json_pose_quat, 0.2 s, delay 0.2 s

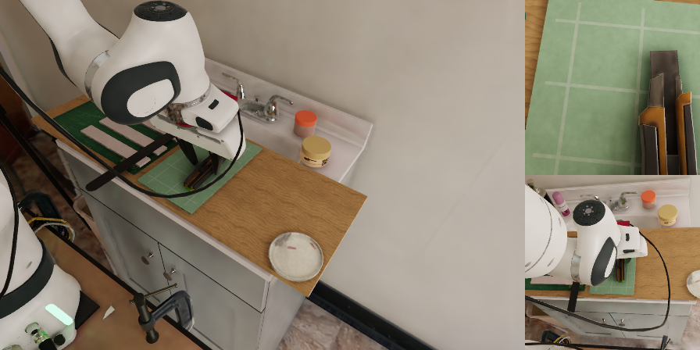R 371 -64 38, 23 1 -97, 6 -100 0, 52. Camera -36 -420 533, 63 34 -70, 53 -85 7
{"arm": {"position": [0.371, -0.064, 0.038], "rotation": [0.003, -0.993, -0.029, -0.116], "gripper": 0.052}}

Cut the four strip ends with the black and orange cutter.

{"arm": {"position": [0.372, -0.065, 0.039]}}
